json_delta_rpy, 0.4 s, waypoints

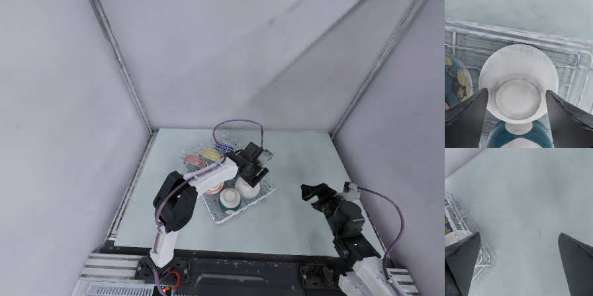R 277 -274 156, 97 -2 -23, -14 -86 -49, 84. L 358 -33 106, 39 -42 -82, -74 -67 -1, 63. Camera -83 70 830, 65 3 -76, 4 -100 -1

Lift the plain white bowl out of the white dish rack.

{"right": {"position": {"x": 0.0, "y": 0.0, "z": 0.1}}, "left": {"position": {"x": -2.7, "y": 4.5, "z": -7.4}, "rotation": {"roll": 0.5, "pitch": 0.4, "yaw": 0.6}, "grip": 0.65}}
